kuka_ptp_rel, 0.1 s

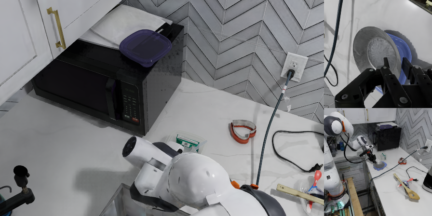R joints 7 1 33 -134 -46 115 44, 434 175 44, 26 -60 -75, -29 70 -66, 30. Camera -217 76 1113, 65 24 -72, 34 -94 0

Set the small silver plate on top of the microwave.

PTP_REL {A1 0.01, A2 0.01, A3 0.01, A4 0.03, A5 -0.04, A6 -0.09, A7 0.01}
GRIP(26.6)
